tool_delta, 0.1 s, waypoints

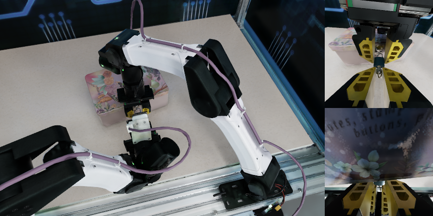R -76 632 385, 4 97 -25, 98 1 21, 23. L -69 637 353, -19 28 94, 97 -8 22, 12. Camera 702, 0 84 54, 100 0 0

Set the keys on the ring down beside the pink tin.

R515495496502508500477 L492496484500499503488
